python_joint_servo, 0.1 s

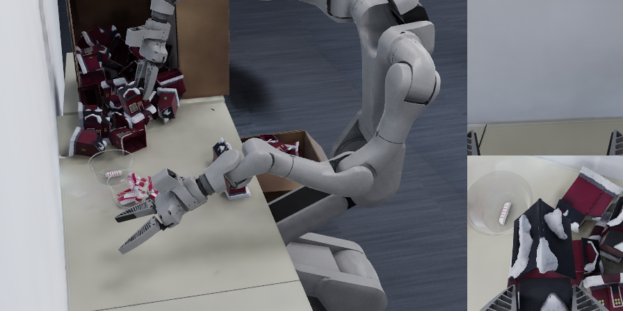R joints 1 -58 -78 -67 47 -70 47, 393 -384 198, 31 24 -92, 41 -91 -10, 48. L joints 69 1 1 -101 0 55 1, 503 241 137, 88 3 -47, 1 -100 -3, 119. Base. Camera 492 1695 1333, -16 -82 -56, -98 19 0
right.servo_j([0.020, -1.011, -1.358, -1.175, 0.815, -1.223, 0.826])
right.gripper.move(0.048)
left.servo_j([1.196, 0.018, 0.010, -1.768, 0.004, 0.967, 0.019])
left.gripper.move(0.119)
base.move(0.000, 0.000, 0.000)

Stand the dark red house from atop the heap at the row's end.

right.servo_j([0.104, -1.091, -1.508, -1.272, 0.681, -1.128, 1.050])
right.gripper.move(0.041)
